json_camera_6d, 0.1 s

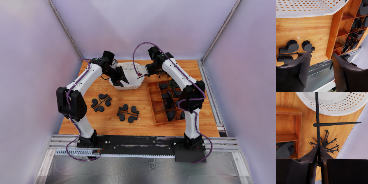R 97 -145 878, -33 17 93, -32 -95 6, 5. L -91 -61 818, 51 23 83, 81 -46 -37, 39. Camera 853, -2 -51 -86
{"right": {"position": [0.097, -0.145, 0.878], "rotation": [-0.889, 0.276, -0.365, -0.320, -0.945, 0.065], "gripper": 0.005}, "left": {"position": [-0.091, -0.061, 0.818], "rotation": [-0.296, -0.857, 0.421, 0.806, -0.461, -0.371], "gripper": 0.039}}

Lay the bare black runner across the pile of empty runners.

{"right": {"position": [0.121, -0.157, 0.881], "rotation": [-0.918, 0.012, -0.397, -0.057, -0.993, 0.101], "gripper": 0.000}, "left": {"position": [-0.093, -0.044, 0.812], "rotation": [-0.154, -0.966, 0.208, 0.833, -0.241, -0.498], "gripper": 0.039}}
